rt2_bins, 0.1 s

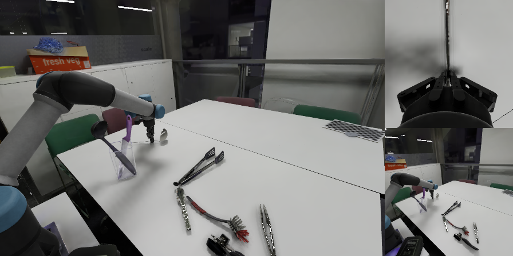R 695 371 28, 0 0 -100, 74 67 0, 10. Camera 107 -584 587, 65 63 -41, 68 -73 -6

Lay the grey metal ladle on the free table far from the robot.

0 128 128 128 128 128 128 244
